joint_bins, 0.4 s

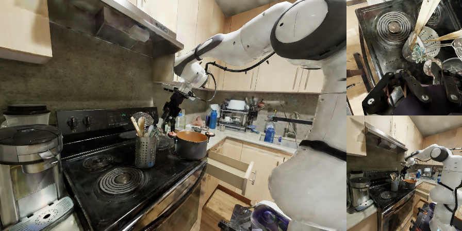R joints -52 2 28 -107 28 113 77, 153 585 828, -38 28 -88, 40 91 12, 54. Camera -376 149 967, 80 58 -17, 59 -80 6

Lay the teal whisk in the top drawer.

128 129 128 129 127 127 128 157
